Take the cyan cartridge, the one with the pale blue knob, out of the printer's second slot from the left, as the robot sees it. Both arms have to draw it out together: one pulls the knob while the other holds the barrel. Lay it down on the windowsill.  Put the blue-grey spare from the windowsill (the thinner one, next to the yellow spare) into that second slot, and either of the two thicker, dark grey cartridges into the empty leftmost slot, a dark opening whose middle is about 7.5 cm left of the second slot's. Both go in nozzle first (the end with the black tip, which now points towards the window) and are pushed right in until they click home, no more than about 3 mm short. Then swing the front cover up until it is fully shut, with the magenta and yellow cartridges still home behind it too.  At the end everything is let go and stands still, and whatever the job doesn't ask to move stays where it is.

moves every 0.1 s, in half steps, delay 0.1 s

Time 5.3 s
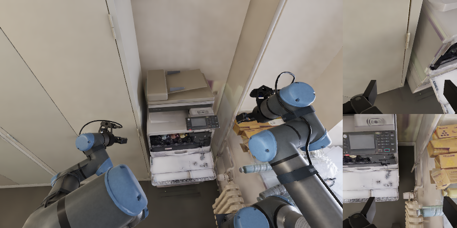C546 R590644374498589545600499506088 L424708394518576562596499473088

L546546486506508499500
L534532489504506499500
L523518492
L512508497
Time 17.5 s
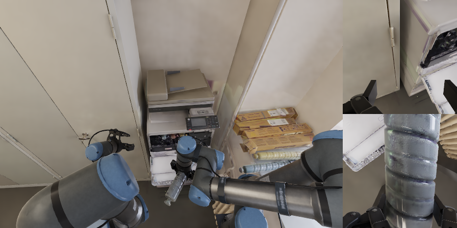C546 R516720340500600500587500451059 L431715391521574564595500469088

hold
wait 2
R490504502500494500490
R458516513500482500490
R416532526500464500490
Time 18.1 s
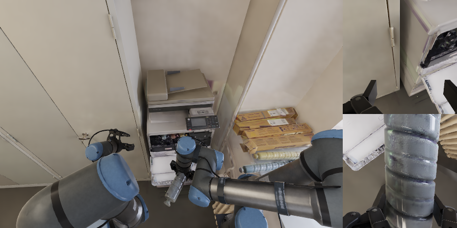C546 R513721341500600500589500455059 L431715391521574564595500469088

R379554535500450500490
R363576537500442500490
R360594534500440500490
R376602530500444498490
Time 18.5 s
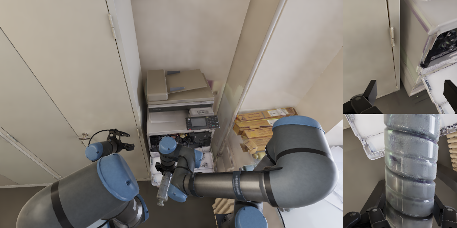C546 R490733348500600500599500488059 L431715391521574564595500469088

R400594522500452498490
R438568514500470500490
R472532505500486500490
R494508501
